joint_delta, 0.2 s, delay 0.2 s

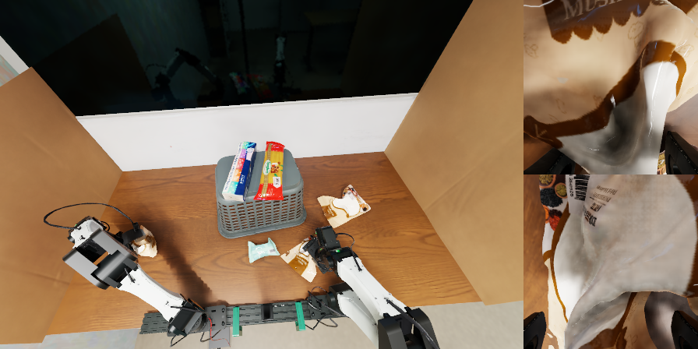R joints 9 55 18 -31 -6 64, 186 -209 34, 35 15 -92, -75 -55 -37, 75. L joints 50 128 98 -63 5 103, 268 562 43, 5 -8 -100, -79 -62 1, 50. Camera -63 2 894, 63 -3 -77, -9 -100 -3

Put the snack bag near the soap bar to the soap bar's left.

R500500500499500498501 L500500500500500500489
